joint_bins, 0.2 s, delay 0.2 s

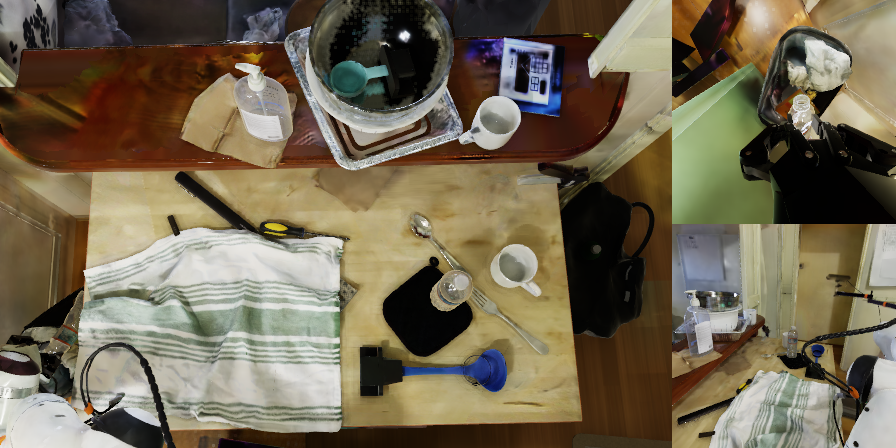R joints 73 77 -2 -60 -19 132 114, 273 670 -197, 24 -12 -96, 46 89 0, 39. Camera 283 -32 1445, 24 4 -97, 14 -99 0

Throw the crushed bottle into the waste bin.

129 128 126 128 130 128 127 8
